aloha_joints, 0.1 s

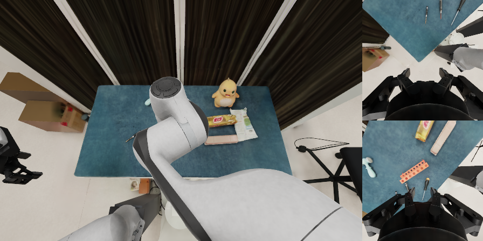R joints 20 -10 17 -137 4 126 39, 372 33 241, -2 0 -100, -77 -64 2, 46. L joints 31 -42 17 -151 11 109 35, 214 502 317, 0 -2 -100, -65 -76 2, 85. Camera 188 -11 830, 39 2 -92, 5 -100 0
[0.533, -0.741, 0.294, -2.639, 0.193, 1.902, 0.605, 1.00, 0.342, -0.175, 0.298, -2.389, 0.077, 2.204, 0.685, 0.54]

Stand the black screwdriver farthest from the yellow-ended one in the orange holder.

[0.606, -0.750, 0.324, -2.627, 0.221, 1.868, 0.571, 1.00, 0.363, -0.047, 0.328, -2.293, 0.032, 2.230, 0.663, 0.48]
